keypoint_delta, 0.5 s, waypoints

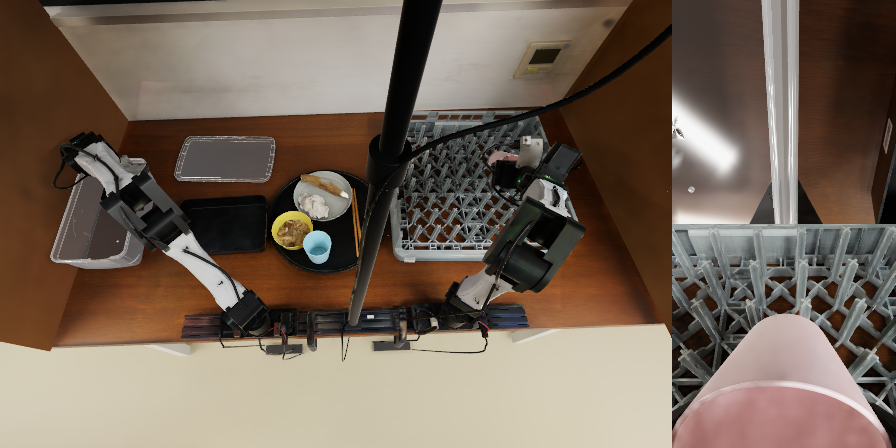R 461 747 575, 2 60 80, 100 1 -3, 75. L -560 793 485, -10 99 2, 99 10 6, 5. Camera 916, -1 88 47, 100 2 0

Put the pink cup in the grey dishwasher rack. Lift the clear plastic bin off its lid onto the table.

R499495498503500500494498503 L499541506499499490509501492
